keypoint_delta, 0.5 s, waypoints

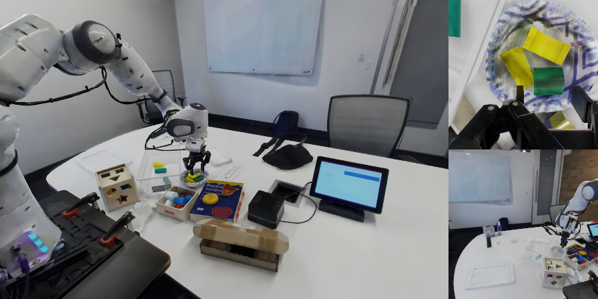R -156 576 912, -12 98 13, 83 3 55, 55. Camera 660, -2 45 89, 100 4 0

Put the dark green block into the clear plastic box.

R492547513517503493503498497
